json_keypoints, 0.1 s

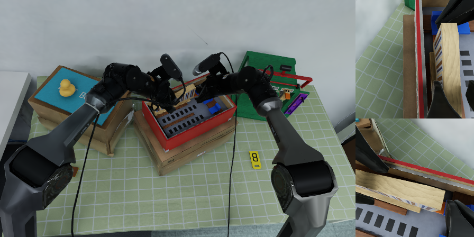R 486 -121 230, 44 45 -78, 72 -69 0, 0. L 440 -34 240, 31 -55 -77, -87 -50 1, 31. Camera 5 2 849, 51 -7 -86, 1 -100 9
{"right": {"points": [433.7, -175.2, 323.7, 478.9, -113.8, 230.5, 493.3, -127.6, 230.5]}, "left": {"points": [402.5, 32.6, 332.7, 417.7, -46.7, 240.3, 462.0, -21.1, 239.8]}}

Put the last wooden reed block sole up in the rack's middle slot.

{"right": {"points": [437.4, -183.7, 318.7, 484.0, -123.1, 225.6, 498.2, -137.2, 225.7]}, "left": {"points": [401.8, 30.0, 317.3, 418.3, -47.8, 224.1, 461.2, -22.9, 224.1]}}
